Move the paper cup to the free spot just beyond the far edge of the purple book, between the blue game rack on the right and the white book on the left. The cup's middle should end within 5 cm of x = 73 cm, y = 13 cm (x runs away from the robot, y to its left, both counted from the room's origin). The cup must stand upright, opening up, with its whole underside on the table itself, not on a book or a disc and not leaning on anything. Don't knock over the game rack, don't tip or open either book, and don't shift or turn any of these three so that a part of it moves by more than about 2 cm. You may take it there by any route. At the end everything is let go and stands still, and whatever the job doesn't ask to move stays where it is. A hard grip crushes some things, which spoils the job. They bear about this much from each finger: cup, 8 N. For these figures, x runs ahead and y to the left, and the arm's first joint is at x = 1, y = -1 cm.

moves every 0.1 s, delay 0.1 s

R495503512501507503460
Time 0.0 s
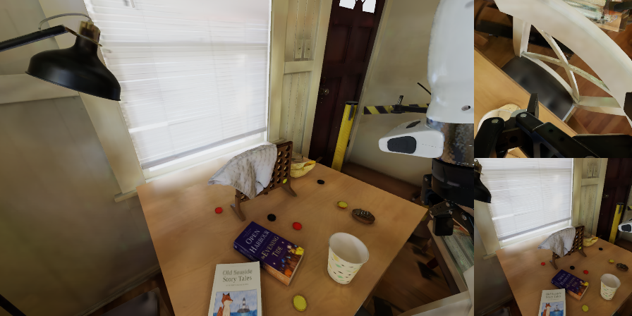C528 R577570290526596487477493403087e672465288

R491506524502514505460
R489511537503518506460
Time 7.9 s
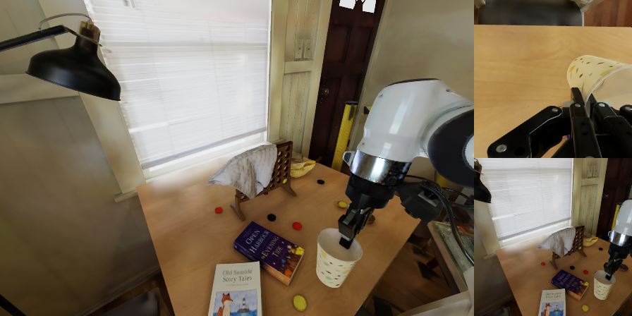C528 R557600321484598486421479442007e651462295

R507495507503503498500
R507495506503502498500
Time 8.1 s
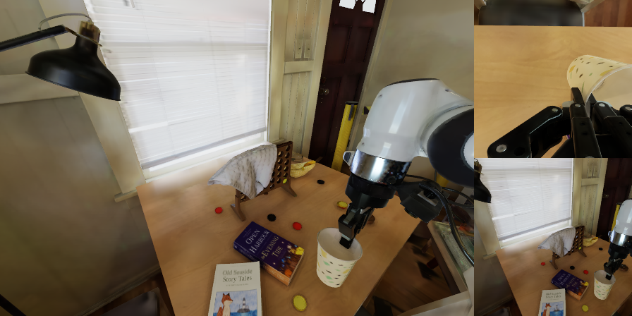C528 R557600321484598487421479442007e651462295

R506495505503502499500
R505496503
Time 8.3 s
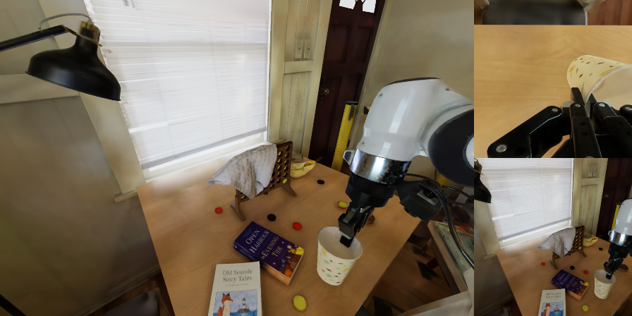C528 R558599322485598488420481443007e652462294

R504497501
R504500500
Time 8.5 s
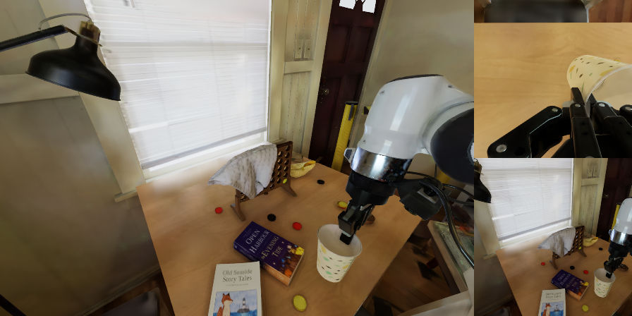C528 R558598322485598489420482443007e653462294

R503501499
R502502499
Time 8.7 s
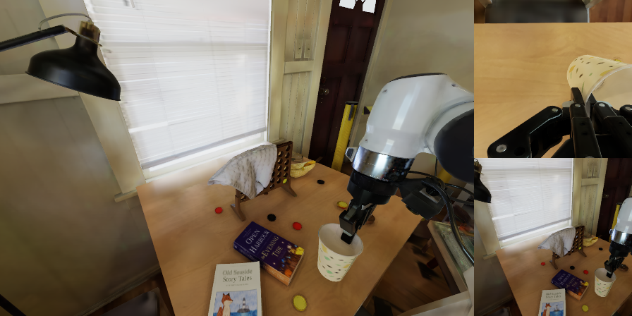C528 R559598322485598490419482444007e654462293

hold
hold
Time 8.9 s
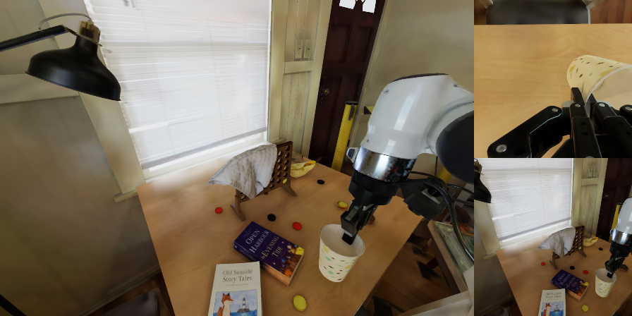C528 R559598322485598490419482444007e654462293

hold
R498500501
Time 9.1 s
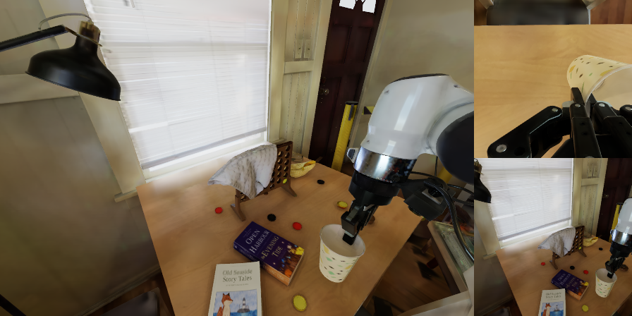C528 R559598322485598490419482444007e654462293

R498500501
R498500501
R498500501
R498500501
R498500501
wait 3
